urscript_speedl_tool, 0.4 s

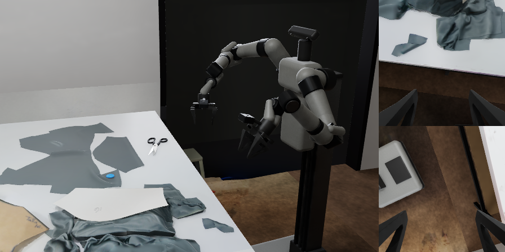R 67 697 1960, -2 97 -25, -100 -1 5, 78. L 195 614 1411, -63 74 -26, -39 -1 92, 60. Base. Camera 806, 0 34 94, 100 0 0

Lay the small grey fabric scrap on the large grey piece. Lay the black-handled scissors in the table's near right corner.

speedl(in_tool([0.005, 0.005, -0.015, -0.01, 0.01, 0.00]), a=5) # right
rq_move(36) # right
speedl(in_tool([0.015, -0.001, -0.018, 0.06, -0.04, -0.04]), a=5) # left
rq_move(86) # left
set_base([0.000, 0.000, 0.000])
